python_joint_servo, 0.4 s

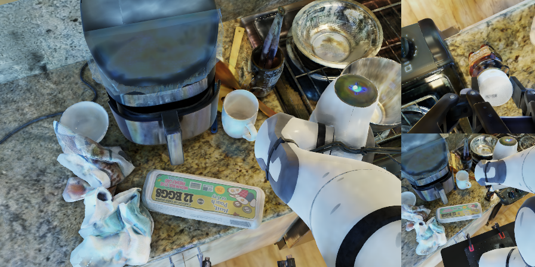R joints -14 -9 -6 -151 -2 143 -12, 399 -138 141, 1 0 -100, 12 99 0, 41. Camera 57 113 1070, 42 -1 -91, -3 -100 0
arm.servo_j([-0.243, -0.155, -0.103, -2.640, -0.041, 2.494, -0.202])
arm.gripper.move(0.041)

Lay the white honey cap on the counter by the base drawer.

arm.servo_j([-0.175, -0.123, -0.170, -2.648, -0.049, 2.526, -1.043])
arm.gripper.move(0.026)
